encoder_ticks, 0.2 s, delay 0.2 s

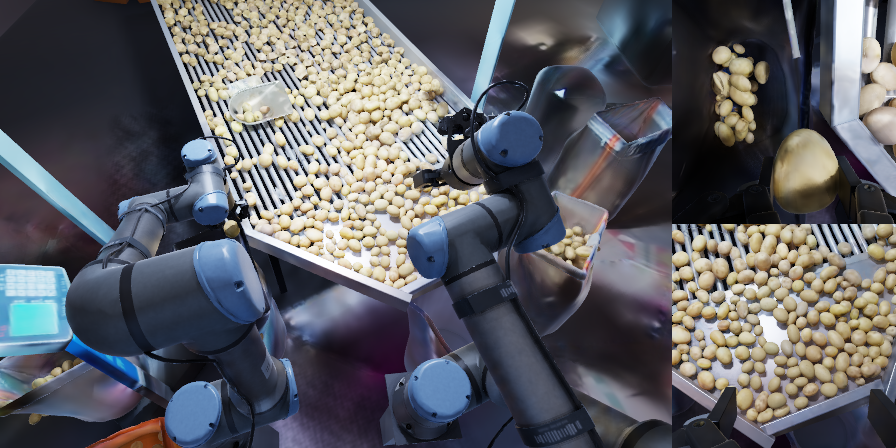R joints -72 -54 -113 -76 82 14, 374 -302 422, 47 1 -88, 3 -100 1, 87. L joints -77 -98 -114 -58 90 -8, 506 230 124, -1 0 -100, 34 -94 0, 43. Camera -132 -37 1064, 55 -4 -83, -9 -100 -1
1233,1436,762,1183,2981,2207,87,1169,933,751,1385,3075,1960,43

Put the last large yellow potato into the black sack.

1285,1364,735,1250,3002,2116,80,1297,1006,564,1500,3075,2118,3
